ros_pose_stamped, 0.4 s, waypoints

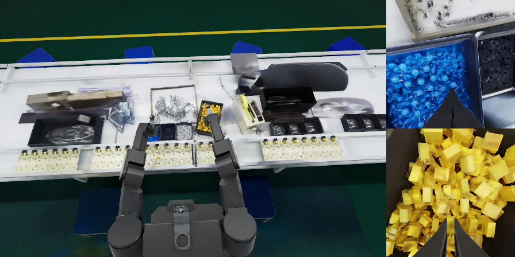R 687 -198 88, 43 -5 -90, 18 -97 14, 8. L 623 188 51, 16 -22 -96, -18 -97 19, 0. Camera 37 -40 1329, 43 -2 -90, -6 -100 0
right_pose: {position: {x: 0.6874, y: -0.1981, z: 0.0883}, orientation: {x: 0.969, y: 0.104, z: 0.218, w: 0.047}}
right_gripper: {position: 0.0081}
left_pose: {position: {x: 0.6228, y: 0.1883, z: 0.0505}, orientation: {x: 0.987, y: -0.082, z: 0.089, w: 0.102}}
left_gripper: {position: 0.0000}

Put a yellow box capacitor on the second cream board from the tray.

right_pose: {position: {x: 0.6832, y: -0.2024, z: 0.1135}, orientation: {x: 0.969, y: 0.098, z: 0.226, w: 0.031}}
right_gripper: {position: 0.0000}
left_pose: {position: {x: 0.6223, y: 0.1899, z: 0.0511}, orientation: {x: 0.988, y: -0.082, z: 0.088, w: 0.102}}
left_gripper: {position: 0.0140}
